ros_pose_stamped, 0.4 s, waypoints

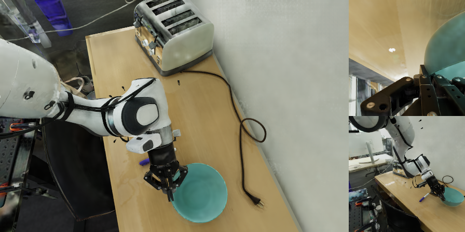R 667 -163 96, 14 -76 -64, 99 5 16, 4. Camera 667 -263 804, 3 45 -89, 100 -6 0
pose: {position: {x: 0.6671, y: -0.1632, z: 0.0956}, orientation: {x: 0.646, y: 0.634, z: -0.237, w: 0.354}}
gripper: {position: 0.0042}

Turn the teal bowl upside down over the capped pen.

pose: {position: {x: 0.6657, y: -0.1439, z: 0.1310}, orientation: {x: 0.506, y: 0.727, z: -0.282, w: 0.368}}
gripper: {position: 0.0000}
